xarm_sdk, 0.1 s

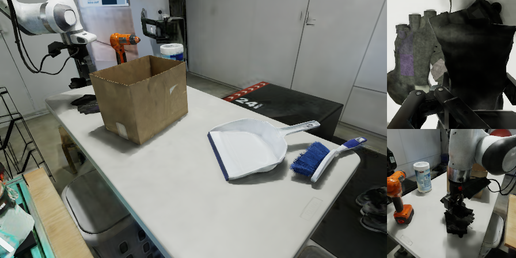R 438 432 97, 2 0 -100, 23 97 1, 67. Camera 144 -595 438, 56 63 -54, 73 -68 -3
arm.set_servo_cartesian([437.7, 431.6, 97.3, 179.4, 1.3, 166.9])
arm.set_gripper_position(642)

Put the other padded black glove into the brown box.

arm.set_servo_cartesian([429.2, 428.3, 103.4, 180.3, 0.1, 167.0])
arm.set_gripper_position(255)
